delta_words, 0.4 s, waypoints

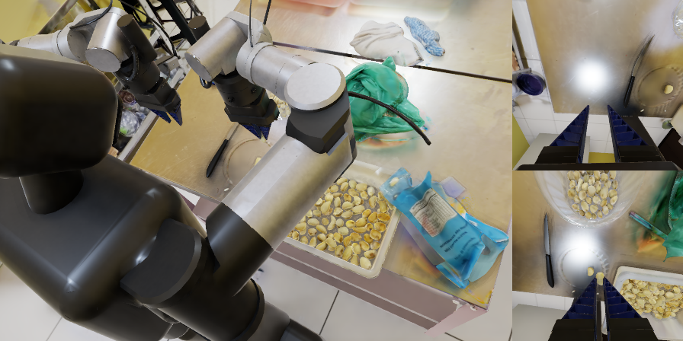R -201 725 487, 0 100 1, 96 1 -29, 13. L -437 702 565, 0 100 0, 92 0 -39, 37. Camera 814, -26 85 46, 96 29 0

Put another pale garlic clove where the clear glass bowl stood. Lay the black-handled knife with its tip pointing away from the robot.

R left 15 down 70 away 12 tipnear 1 close 13 L left 58 up 17 away 39 ccw 3 open 1
